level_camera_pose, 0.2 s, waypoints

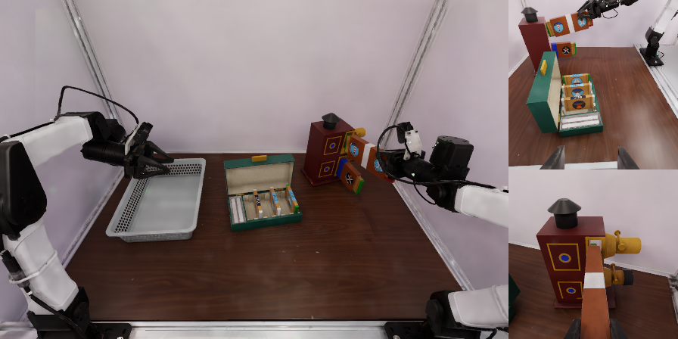R 384 421 584, -31 23 92, 95 0 32, 21. L -235 399 507, 96 29 1, 2 0 -100, 42. Camera 659, 0 63 77, 100 0 0
R596605396469523592595500532021 L441600377596529501502500400042

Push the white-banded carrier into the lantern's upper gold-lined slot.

R595608400471524593595501530000 L441600377596529502502500400042
